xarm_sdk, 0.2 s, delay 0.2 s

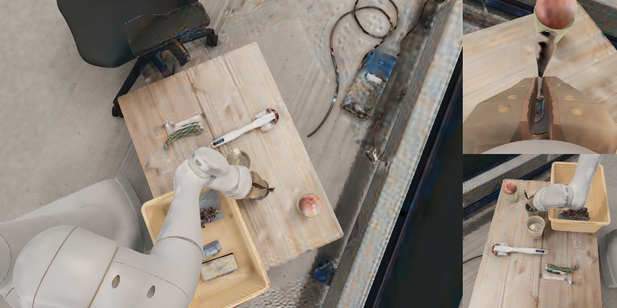R 644 -128 128, 55 -44 -71, -51 -85 13, 4. Camera 543 -81 1085, 6 10 -99, 91 -42 1
arm.set_servo_cartesian([643.9, -127.8, 127.7, 169.4, -43.6, -23.5])
arm.set_gripper_position(27)

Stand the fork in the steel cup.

arm.set_servo_cartesian([642.7, -128.2, 113.5, 169.3, -43.4, -23.6])
arm.set_gripper_position(184)
